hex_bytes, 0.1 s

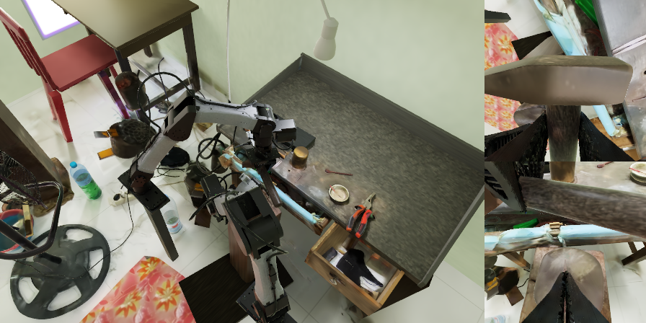R 39 1024 594, 60 58 55, 67 2 -75, 3. L 74 988 680, 2 99 -10, 95 1 30, 29. Camera 1123, 0 81 59, 100 0 0

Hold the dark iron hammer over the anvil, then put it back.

7FD8017FC7FB7F97FAFFF8788087FA7F98187E5E49
